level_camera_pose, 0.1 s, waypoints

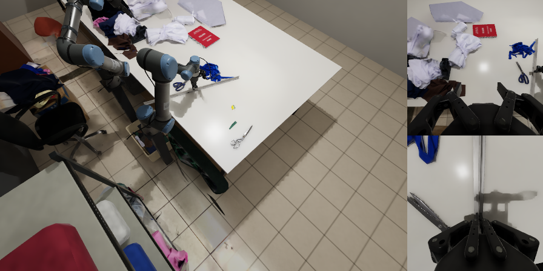R -65 1272 1094, -6 100 -2, 36 0 -93, 3. L -554 864 1459, 36 88 32, 67 0 -74, 88. Camera 1300, 2 89 45, 100 -2 0
R484818523494600498536500407003 L362716615536588532567500426088

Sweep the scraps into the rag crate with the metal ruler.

R485818527494600497543500410000
